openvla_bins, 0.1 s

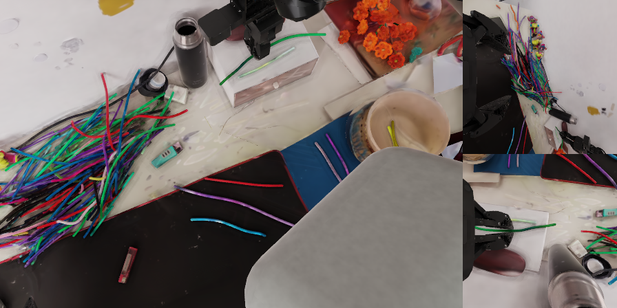R 56 -233 892, 0 25 97, -56 -80 21, 6. L -383 239 650, -5 -62 78, 100 -7 1, 92. Camera 905, 0 -25 -97

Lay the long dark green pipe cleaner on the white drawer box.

128 128 129 128 128 128 8 128 128 128 128 128 128 255
